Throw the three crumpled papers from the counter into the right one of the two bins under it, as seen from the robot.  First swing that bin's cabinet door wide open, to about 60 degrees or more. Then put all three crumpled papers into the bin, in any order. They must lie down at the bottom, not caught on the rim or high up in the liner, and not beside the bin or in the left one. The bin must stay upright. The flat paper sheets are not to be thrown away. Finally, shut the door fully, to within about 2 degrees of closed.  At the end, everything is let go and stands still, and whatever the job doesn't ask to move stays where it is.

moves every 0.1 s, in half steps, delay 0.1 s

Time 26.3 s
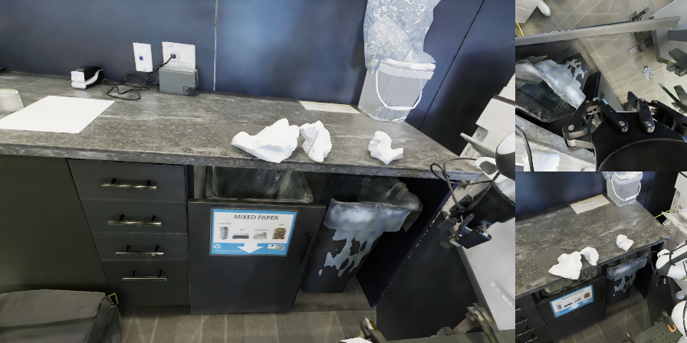C532 R630605363477595520452507412065e639454281

R449478518501528497500
R447474519502530499506
R445470519504532499506
R437466525504536500500
R450472515504528499500
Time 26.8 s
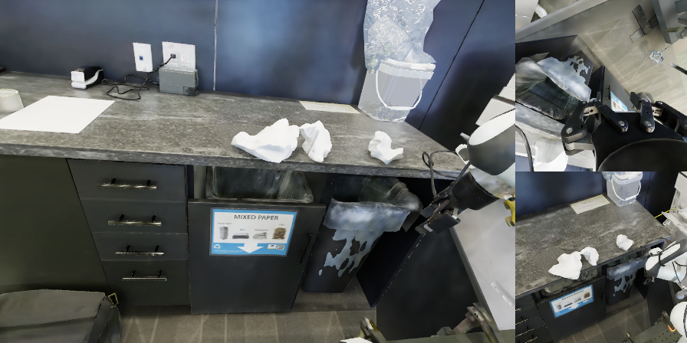C532 R617601369478594527438508422071e634452285

R448468516504528500504
R447464519508530503500
R440460521509534505500
R454468514506528504500
R451466513508528503504
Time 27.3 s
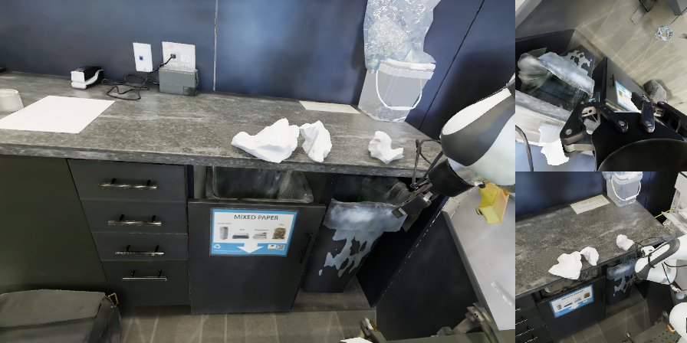C532 R603594376478591535425508434075e629451287

R451460517509530505500
R442454521512532508500
R456464513509526505500
R454464514511526506500
R451460517513528510500
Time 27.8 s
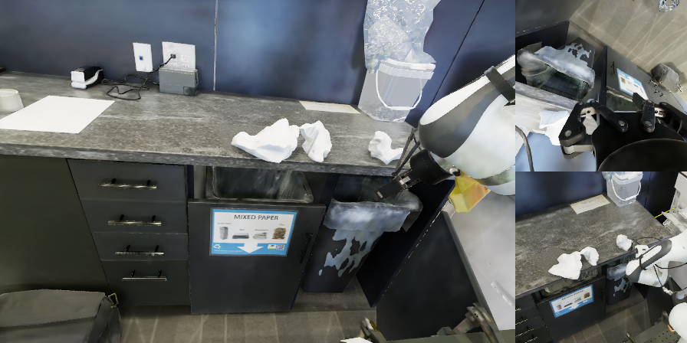C532 R592588380478587543417507445079e625450288

R440454523515530511500
R453464516511522511500
R450464520513522512508
R447460525514524514508
R440456532517528517505
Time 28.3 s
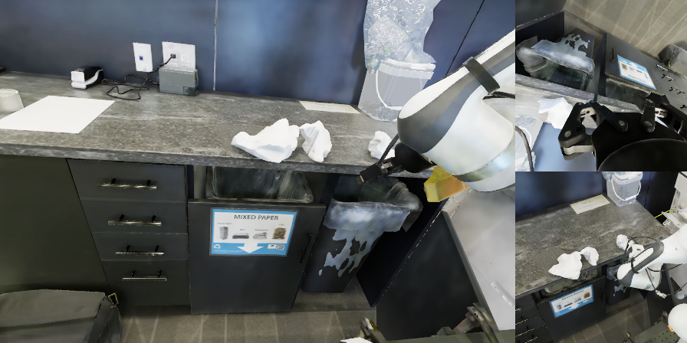C532 R582581385480582554410506457087e622450290

R449466524512522515500
R449464533515520518500
R449460546518522519500
R447458551519522521500
R457470543515518518500
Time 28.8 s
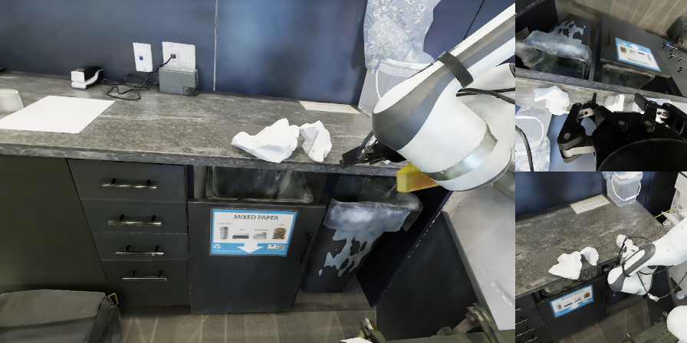C532 R569572391479572566405502468086e620453296

R467476543513516516500
R477480541512514515500
R484484541511514513500
R487486537511512511500
R489488532509512512500
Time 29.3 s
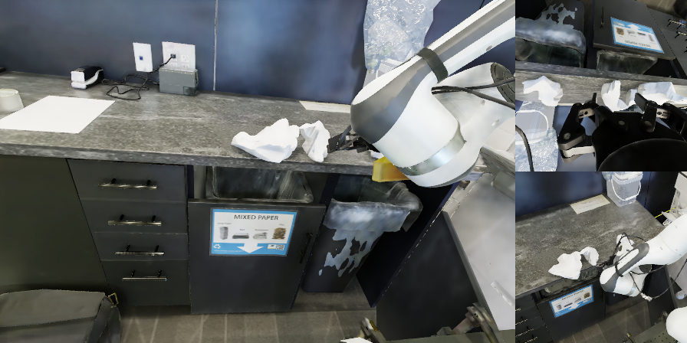C532 R564568397478566572404498473086e621457302

R489490528508510510500
R493492526507510508500e491512521
R494492524507508508500e485510517
R492490524507508508500
R494486522507506508500
